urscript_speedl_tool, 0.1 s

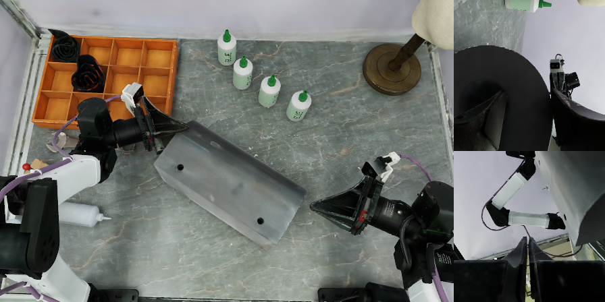R 174 643 90, -88 17 44, 4 96 -29, 0. L -108 744 273, 92 19 35, 14 -98 15, 53. Camera 866, 0 96 29, 100 0 0

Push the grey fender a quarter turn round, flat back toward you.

speedl(in_tool([0.000, 0.000, 0.000, 0.00, 0.00, 0.00]), a=5) # right
rq_move(255) # right
speedl(in_tool([-0.008, 0.002, -0.009, -0.03, 0.04, 0.05]), a=5) # left
rq_move(206) # left
